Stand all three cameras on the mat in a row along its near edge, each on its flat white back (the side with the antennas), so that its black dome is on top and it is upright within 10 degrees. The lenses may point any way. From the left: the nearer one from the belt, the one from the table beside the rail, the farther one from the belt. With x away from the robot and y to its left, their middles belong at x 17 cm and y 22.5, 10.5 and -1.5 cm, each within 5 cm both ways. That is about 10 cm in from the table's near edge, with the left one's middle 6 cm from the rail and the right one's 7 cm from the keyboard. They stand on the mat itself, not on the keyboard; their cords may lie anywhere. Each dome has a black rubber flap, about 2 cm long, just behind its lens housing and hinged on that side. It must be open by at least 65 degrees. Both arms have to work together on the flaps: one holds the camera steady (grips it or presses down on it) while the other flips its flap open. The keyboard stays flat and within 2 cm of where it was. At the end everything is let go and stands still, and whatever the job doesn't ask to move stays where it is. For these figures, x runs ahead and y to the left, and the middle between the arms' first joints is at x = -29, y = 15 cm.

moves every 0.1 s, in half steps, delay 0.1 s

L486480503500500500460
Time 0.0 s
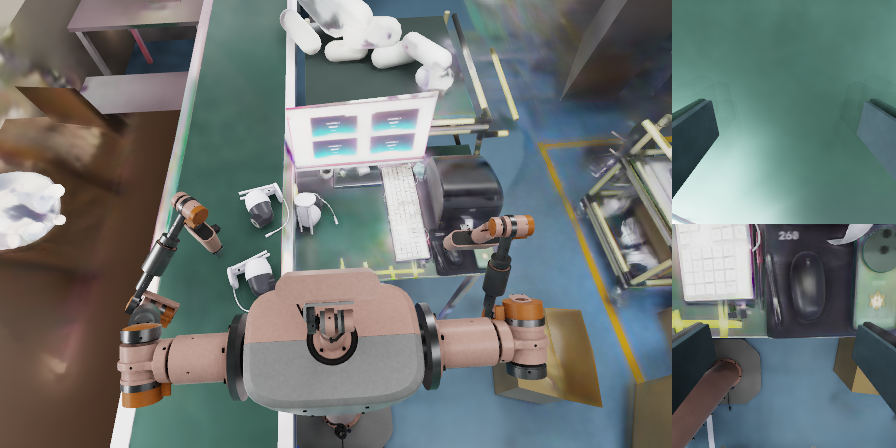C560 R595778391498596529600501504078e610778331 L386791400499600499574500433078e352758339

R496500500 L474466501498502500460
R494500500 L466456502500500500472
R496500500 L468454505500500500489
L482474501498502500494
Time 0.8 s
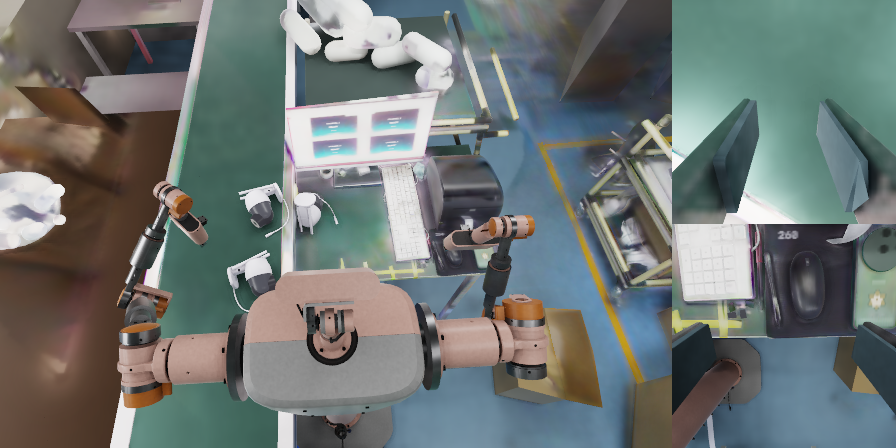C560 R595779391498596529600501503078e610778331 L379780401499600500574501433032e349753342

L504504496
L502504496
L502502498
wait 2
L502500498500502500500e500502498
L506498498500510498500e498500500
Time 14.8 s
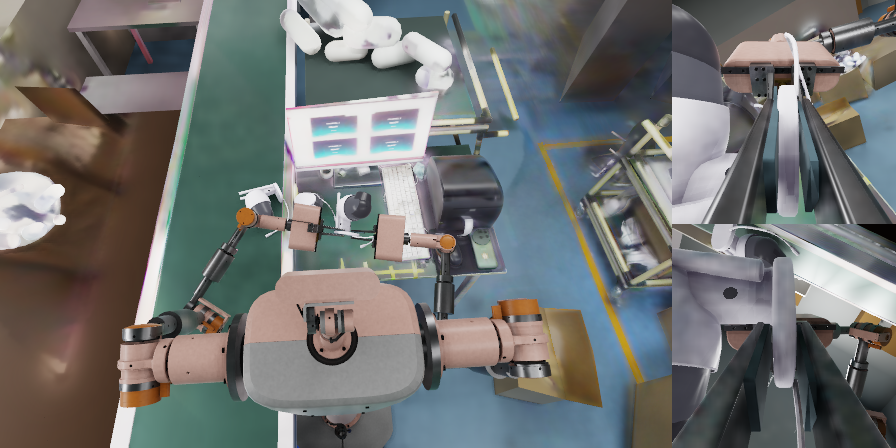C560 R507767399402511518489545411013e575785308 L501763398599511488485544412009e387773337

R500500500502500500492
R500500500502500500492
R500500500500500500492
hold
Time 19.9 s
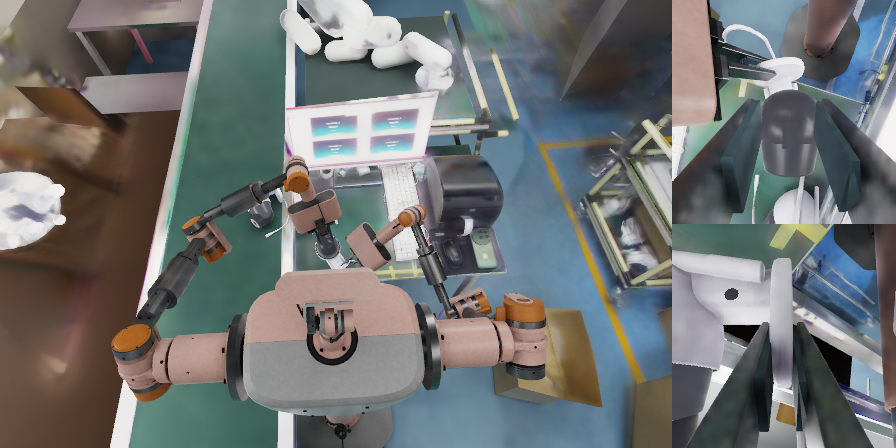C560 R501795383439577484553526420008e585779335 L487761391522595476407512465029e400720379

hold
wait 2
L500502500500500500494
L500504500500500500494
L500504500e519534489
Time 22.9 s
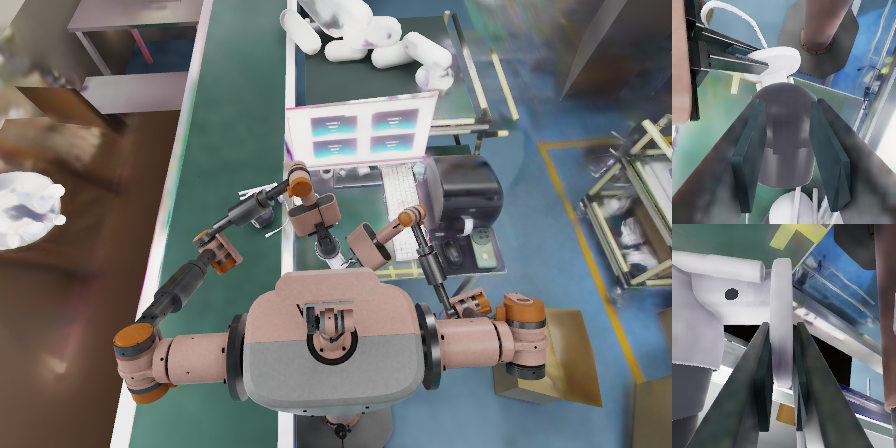C560 R501795383439577484553526420008e585779335 L486767392520595476407511466024e405730375

L500504500
L500504500
L502506502
L502506502
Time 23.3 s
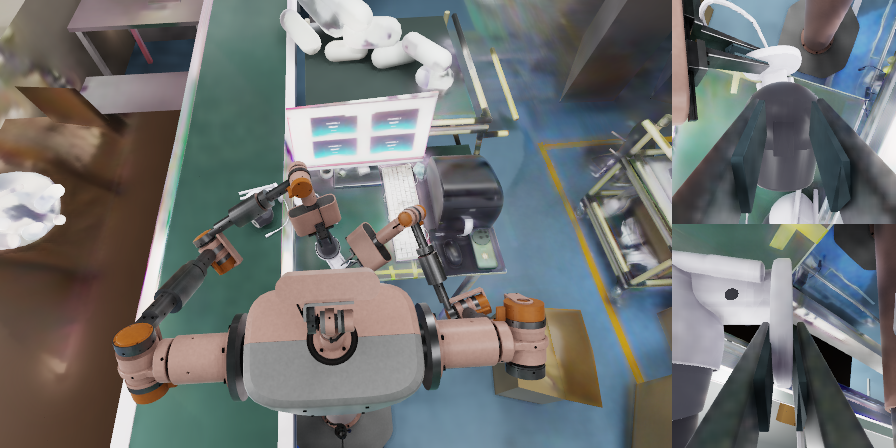C560 R501795383439577484553526420008e585779335 L486768392521595476407511466024e405731375

L500506500
L500504500
hold
hold
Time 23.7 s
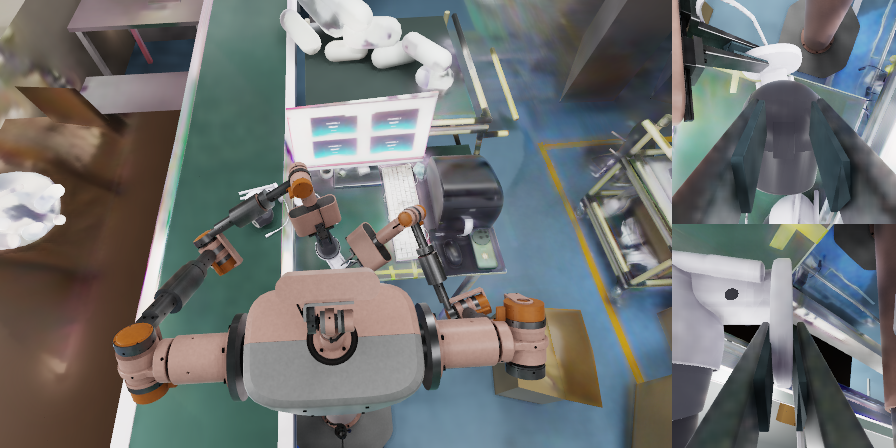C560 R501795383439577484553526420008e585779335 L487769392521595476407511466024e405731375

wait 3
L500500500500500502485
L500502500500500502485
L500500500500500500495
hold
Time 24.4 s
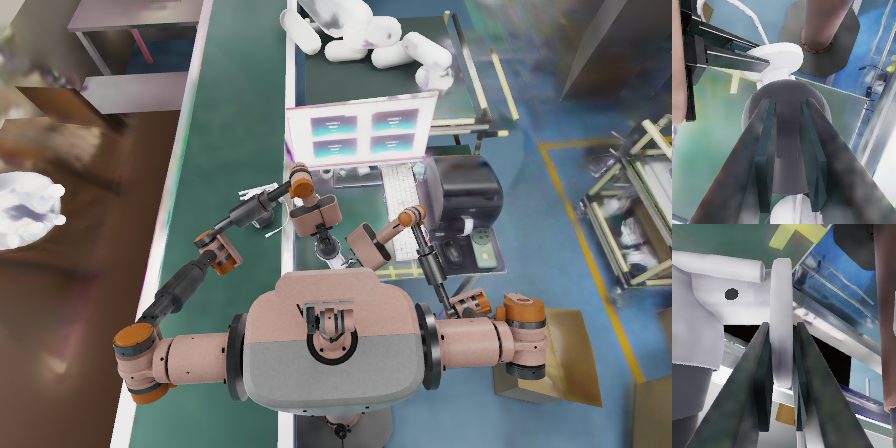C560 R501795383439578484554526420008e585779335 L487769392520595476407511466013e405731375

hold
hold
L500500500500500500504
hold
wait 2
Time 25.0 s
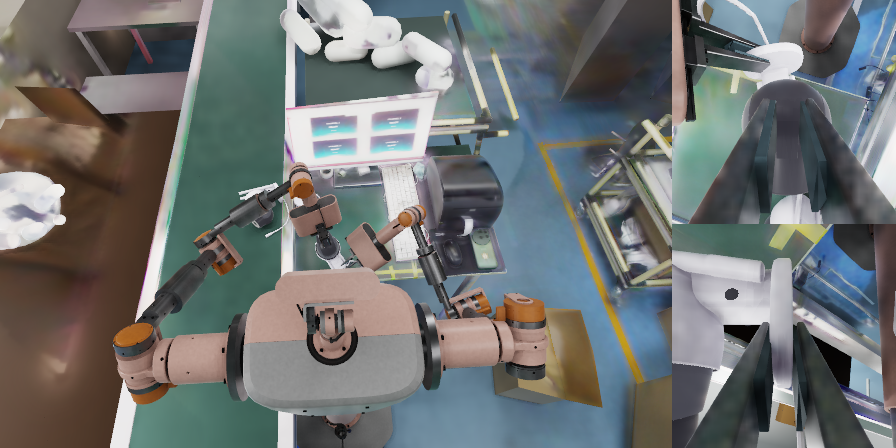C560 R501795383439578484554526420008e585779335 L487769392521595476407512466012e405731375

L500496494490502498500
L503492488480502493500
L505492486478502493500
L505494488482502493500
L502494490484502495500
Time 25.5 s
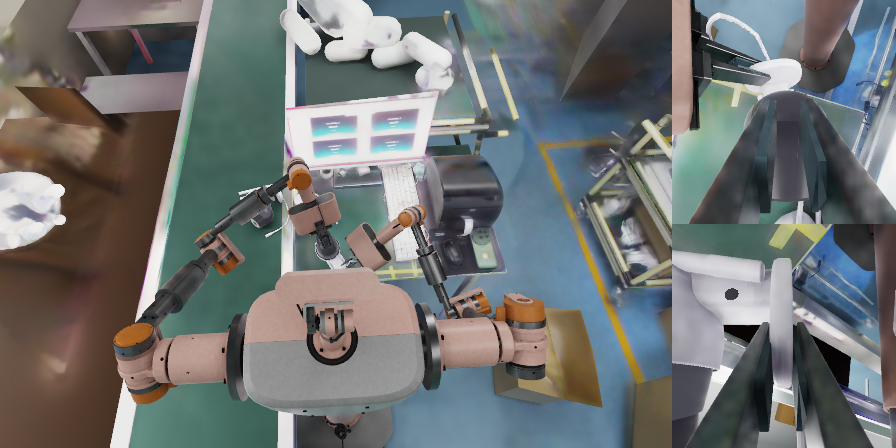C560 R501795383439577484554526420008e585779335 L487768390524591465407511466012e406731375

L502496492490500498500
L502498494490500498500e492490506
L502500492488502495500e492488506
L500500492488500495500
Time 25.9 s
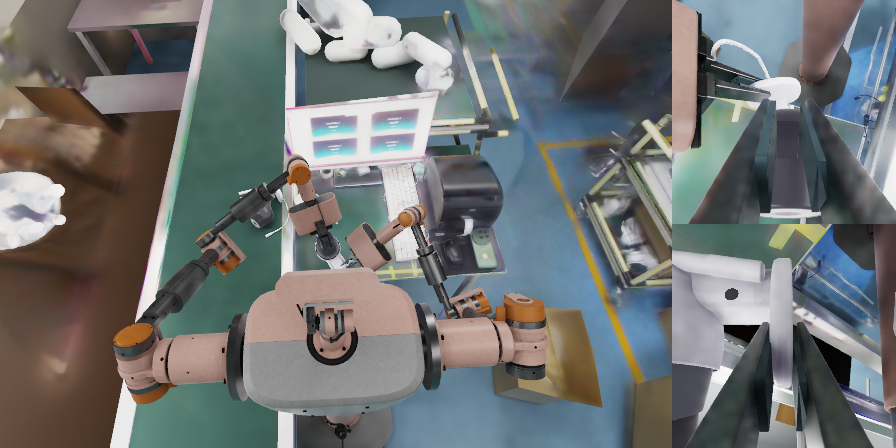C560 R501795383439578484554526420008e585779335 L488767388525587458406511466012e407731375

L500498494490500498500
L502498496494500498500
L502500496494500498500
L502500494492502498500
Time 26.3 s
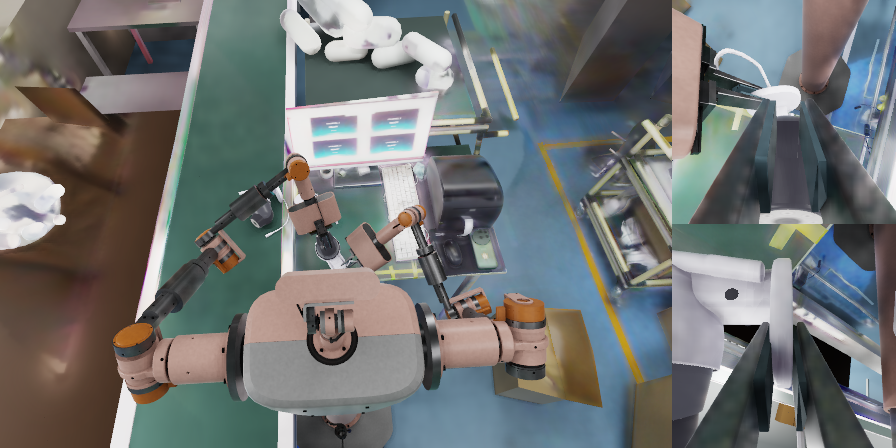C560 R501795383439578484554526420008e585779335 L488767387528584452407511466012e406730375

L502500494490500498500e498490504
L502500494490500498500e496490504
L500500496492502498500
L500502498494500498500
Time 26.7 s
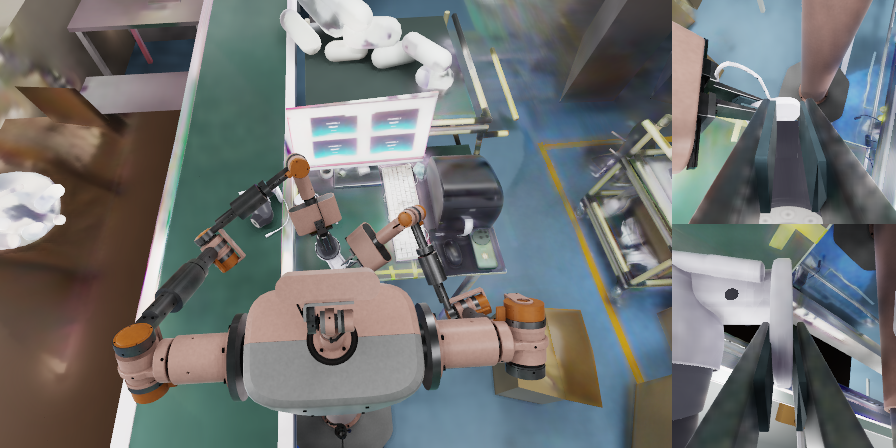C560 R501795383439578484554526420008e585779335 L489767386529580447407511466012e406729375

L502502496492500498500
L502500494492500498500
L502502494490500498500
L502502494490502496500
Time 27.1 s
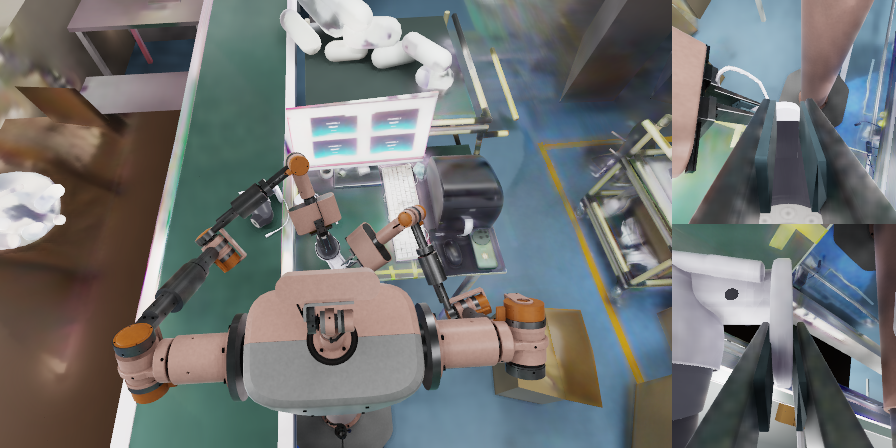C560 R501795383439578484554526420008e585779335 L489767385530576443407511466012e407729375

L502502496490502498500e500492504
L500502498494500498500e496490506
L500502500
L500500500
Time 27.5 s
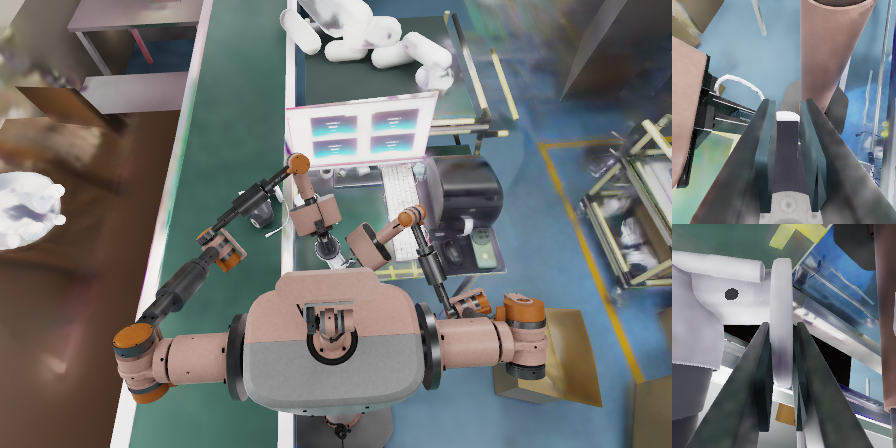C560 R501795383439578484554526420008e585779335 L489768384531572438407511466012e408729376

hold
hold
L500500500500500500520
L500500500500500500520
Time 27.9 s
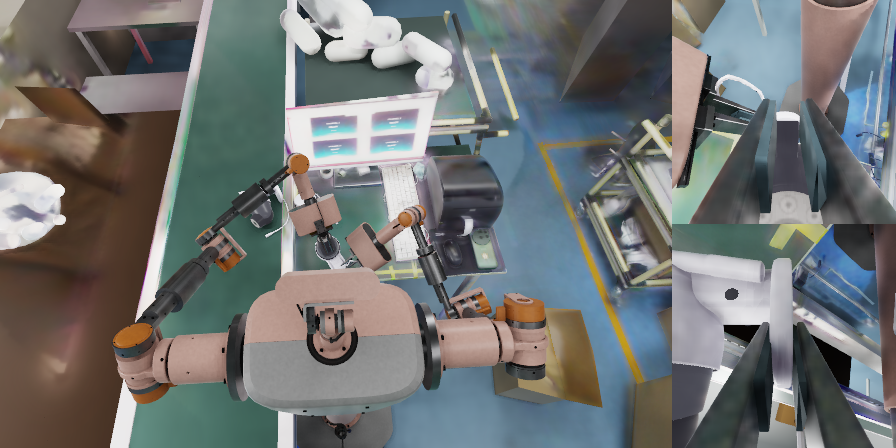C560 R501795383439578484554526420008e585779335 L489768384531572438407511466018e407729376

L500500500500500500508
hold
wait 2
L487460511
L475418525
